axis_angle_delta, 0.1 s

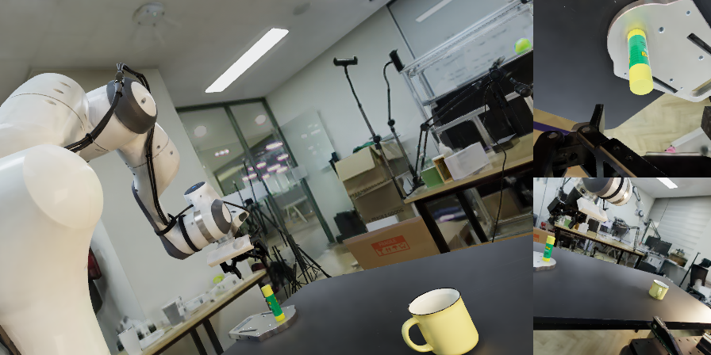R 645 460 200, 39 28 -88, -58 82 0, 84. Camera -68 -471 378, 71 70 6, 65 -62 -43

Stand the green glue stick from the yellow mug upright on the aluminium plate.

done
